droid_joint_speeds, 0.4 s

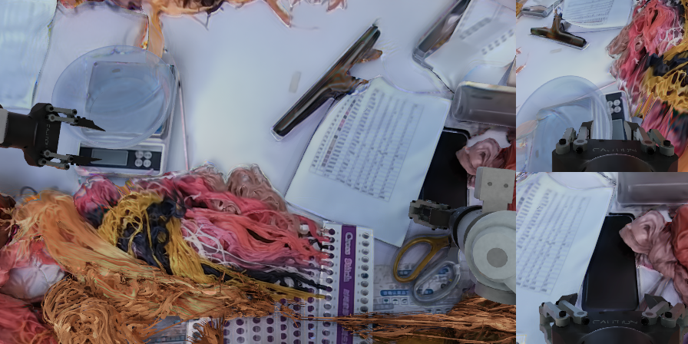R joints -25 34 -29 108 102 -31 55, 500 -232 17, 50 0 -86, 0 -100 0, 95. L joints 153 14 -100 -85 -28 -17 44, 496 339 100, 32 -55 -77, -93 0 -38, 45. Camera 116 27 942, 40 6 -91, 14 -99 0

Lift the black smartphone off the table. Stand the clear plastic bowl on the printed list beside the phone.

[0.17, -0.02, -0.21, -0.05, 0.04, 0.09, -0.05, 0.07, -0.06, 0.05, 0.13, 0.02, -0.02, -0.01, -0.07, 0.55]
